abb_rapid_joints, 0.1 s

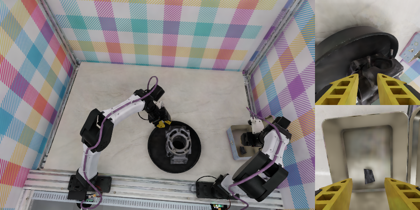R joints -41 83 57 -53 -12 -43, 234 -462 94, 26 4 -96, 6 -100 -2, 44. L joints -38 119 95 -52 36 -54, 294 -46 102, -22 -57 -79, 27 -81 52, 25. Camera -90 -10 1000, 48 1 -88, 5 -100 1
T_ROB_R: MoveAbsJ [-41.1,83.5,56.5,-52.8,-12.4,-43.3], vmax, fine, tool0;
T_ROB_R: g_MoveTo 43.7;
T_ROB_L: MoveAbsJ [-37.8,119.4,95.3,-52.1,35.9,-54.3], vmax, fine, tool0;
T_ROB_L: g_MoveTo 24.7;

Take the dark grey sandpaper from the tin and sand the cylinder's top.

T_ROB_R: MoveAbsJ [-42.3,80.4,53.2,-49.8,-15.2,-46.0], vmax, fine, tool0;
T_ROB_R: g_MoveTo 44.3;
T_ROB_L: MoveAbsJ [-38.0,119.9,95.7,-53.6,36.7,-54.1], vmax, fine, tool0;
T_ROB_L: g_MoveTo 24.0;
